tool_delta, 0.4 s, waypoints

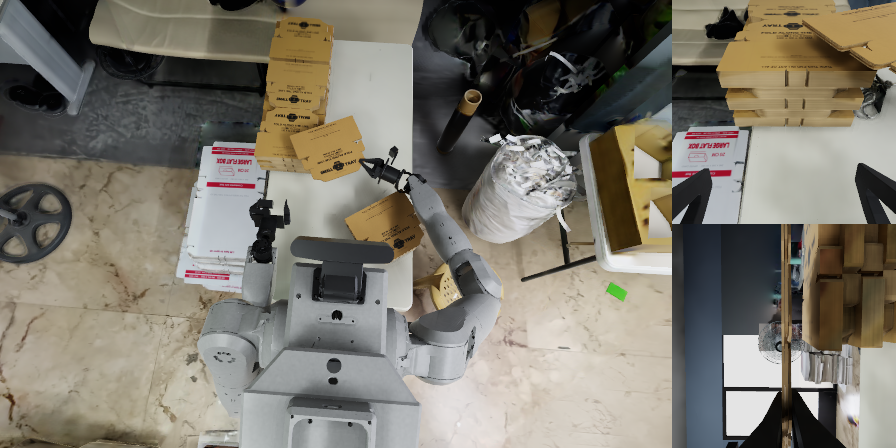R 112 1272 640, -89 -1 45, 0 100 1, 6. L -206 1264 475, 6 36 93, 100 0 -7, 90. Camera 1470, 1 95 30, 100 -1 0

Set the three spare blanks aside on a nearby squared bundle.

R545505610496503501494 L498499500500500500499
